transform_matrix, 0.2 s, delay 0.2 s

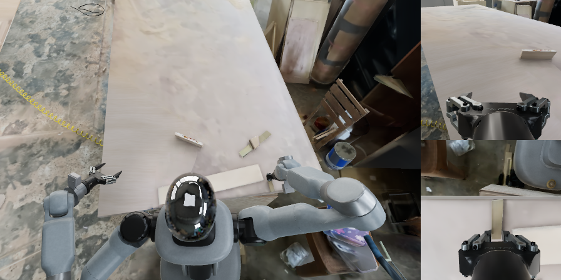R 285 -379 830, 19 2 -98, -15 99 -1, 23. L 297 431 939, 73 -35 -59, -41 -91 3, 101. Camera -92 -43 1996, 46 -1 -89, 1 -100 1
right matrix: -0.970 -0.153 0.190 0.285 -0.153 0.988 0.017 -0.379 -0.190 -0.012 -0.982 0.830; gripper: 0.023
left matrix: 0.549 -0.409 0.729 0.297 -0.219 -0.912 -0.347 0.431 0.807 0.031 -0.590 0.939; gripper: 0.101

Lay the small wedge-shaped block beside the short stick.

right matrix: -0.970 -0.153 0.190 0.287 -0.153 0.988 0.016 -0.380 -0.191 -0.013 -0.982 0.830; gripper: 0.035
